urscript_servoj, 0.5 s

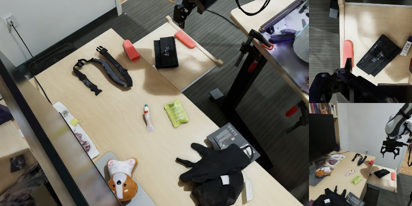R joints -18 6 -15 -138 -1 141 44, 395 -269 191, -8 0 -100, 96 26 -7, 88. Camera 808 257 832, -20 -40 -89, -89 46 0
servoj([-0.3090, 0.1024, -0.2703, -2.4118, -0.0239, 2.4634, 0.7640])
rq_move(0)

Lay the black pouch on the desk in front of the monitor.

servoj([-0.3510, 0.3865, -0.2683, -2.2875, 0.1587, 2.6325, 0.9078])
